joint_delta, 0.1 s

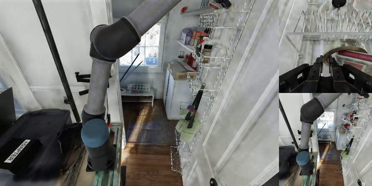R joints -158 -72 37 -100 -117 -156, 624 270 720, 75 -19 -63, 24 97 0, 12. Camera 175 -376 655, 6 85 -53, 100 -7 0

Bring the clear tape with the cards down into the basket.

R522517386643503536488
